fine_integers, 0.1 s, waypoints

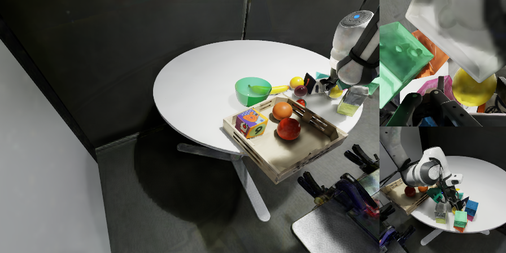R 506 -289 37, 4 -43 -90, 37 84 -39, 69. Camera 145 538 554, 66 -25 -71, -42 -90 -8
50551,-28911,3716,5520,29003,-6436,6942

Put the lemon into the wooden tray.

50812,-28639,3368,5734,29041,-6046,6933
